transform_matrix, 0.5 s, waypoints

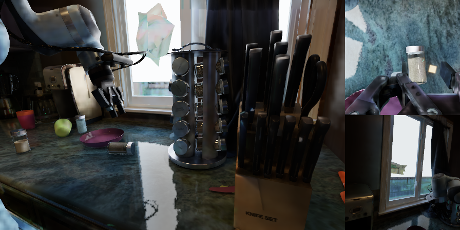R 392 17 151, 4 -35 -94, -97 -22 4, 51. Camera -47 -405 278, 88 42 -24, 42 -91 -4
matrix: 0.222 -0.974 0.043 0.392 -0.910 -0.223 -0.349 0.017 0.349 0.039 -0.936 0.151; gripper: 0.051

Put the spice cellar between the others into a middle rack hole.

matrix: 0.267 -0.961 -0.066 0.382 -0.920 -0.275 0.280 0.007 -0.287 -0.014 -0.958 0.113; gripper: 0.088
